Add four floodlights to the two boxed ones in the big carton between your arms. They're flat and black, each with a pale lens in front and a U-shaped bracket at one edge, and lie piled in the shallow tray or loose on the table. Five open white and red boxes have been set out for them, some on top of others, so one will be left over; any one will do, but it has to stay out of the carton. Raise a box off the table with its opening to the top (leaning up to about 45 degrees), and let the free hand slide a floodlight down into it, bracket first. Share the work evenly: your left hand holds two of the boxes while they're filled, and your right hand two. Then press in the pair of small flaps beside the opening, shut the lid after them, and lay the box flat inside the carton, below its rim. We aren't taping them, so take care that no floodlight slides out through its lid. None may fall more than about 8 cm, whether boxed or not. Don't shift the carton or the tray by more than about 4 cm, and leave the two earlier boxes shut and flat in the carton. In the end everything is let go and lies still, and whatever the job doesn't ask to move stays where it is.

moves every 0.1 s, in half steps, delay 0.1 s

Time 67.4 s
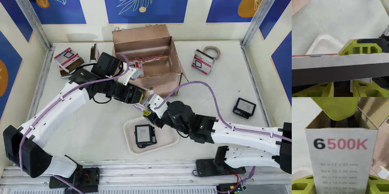C559 R501686352429539559557482580037 L495673354570571509563445445017

L434472520503510500534
L448510518499512502518
L450524522498512503500
L451518528500510500500
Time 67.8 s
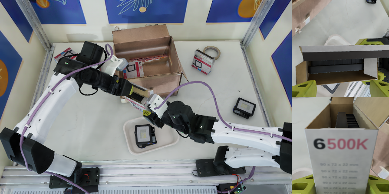C559 R501686352429539559557482580037 L485668360570571511563446444050

L454508527501508498500
L485518513506504499500
L515534497506504502500
L528536484503502502500
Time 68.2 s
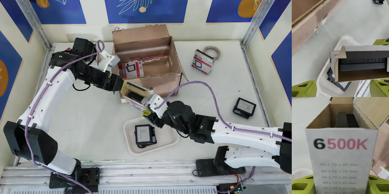C559 R501686352429539559557482580037 L478671366569571512564447445050

L526530480502500501500
L527494478507498501500
L530468475508496499500
L536472467508496499500
